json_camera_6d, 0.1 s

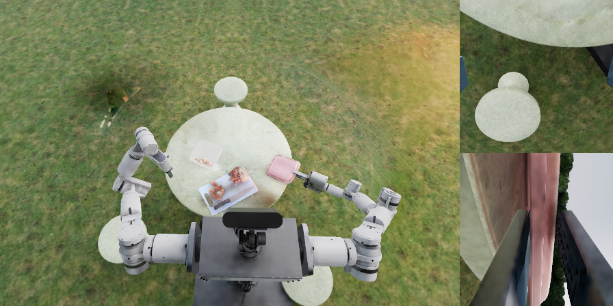R 386 118 1438, -85 -39 36, -10 -54 -84, 15. L -341 89 1252, 6 54 84, 75 54 -40, 94. Camera 1355, -2 -50 -87
{"right": {"position": [0.386, 0.118, 1.438], "rotation": [-0.522, 0.744, -0.418, -0.099, -0.539, -0.836], "gripper": 0.015}, "left": {"position": [-0.341, 0.089, 1.252], "rotation": [0.664, -0.651, 0.368, 0.746, 0.535, -0.397], "gripper": 0.094}}

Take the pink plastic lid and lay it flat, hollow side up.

{"right": {"position": [0.383, 0.111, 1.428], "rotation": [-0.522, 0.743, -0.418, -0.082, -0.532, -0.843], "gripper": 0.000}, "left": {"position": [-0.341, 0.089, 1.252], "rotation": [0.664, -0.651, 0.369, 0.746, 0.535, -0.397], "gripper": 0.094}}
